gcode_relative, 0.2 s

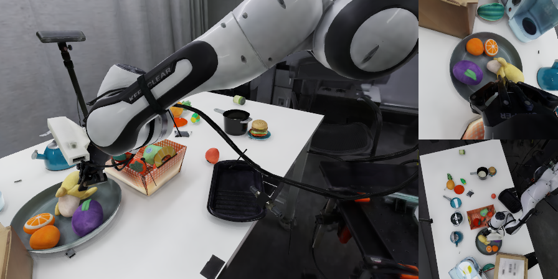R 883 -7 71, 51 14 -85, 72 -61 33, 9. Camera 487 398 459, 12 -86 -49, -99 -13 -2

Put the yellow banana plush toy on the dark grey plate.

G91 G1 X0.3 Y0.1 Z0.0 A-0.1 B0.0 C-0.2 S25.2
